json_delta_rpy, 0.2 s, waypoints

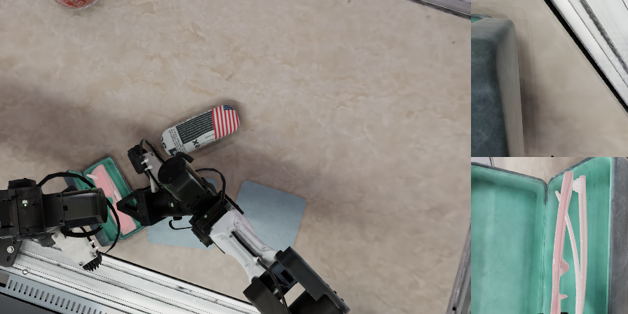R 152 128 38, -31 83 -46, 43 -30 -85, 9. L 100 204 76, 1 -1 -100, -79 62 -1, 0. Camera 165 -94 1125, 13 4 -99, 31 -95 0

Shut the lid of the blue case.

{"right": {"position": {"x": 4.7, "y": -7.0, "z": 8.2}, "rotation": {"roll": 0.2, "pitch": -0.4, "yaw": 0.0}}}
